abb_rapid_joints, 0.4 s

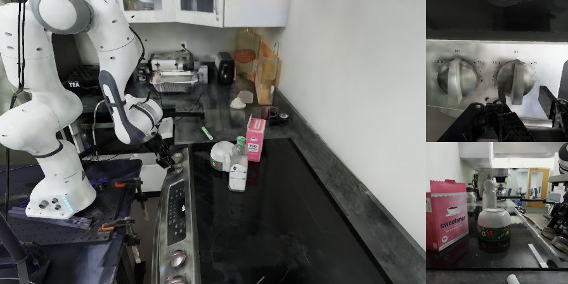R joints -23 11 43 -158 -127 160 -39, 342 153 15, 46 -1 -89, 1 -100 2, 46. Camera 431 -717 686, 8 84 -54, 100 -10 0
MoveAbsJ [-23.0,11.1,42.7,-157.8,-127.3,159.6,-39.1], vmax, fine, tool0;
g_MoveTo 45.5;

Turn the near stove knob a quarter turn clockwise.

MoveAbsJ [-23.8,12.8,43.0,-156.5,-129.7,159.1,-36.8], vmax, fine, tool0;
g_MoveTo 46.2;
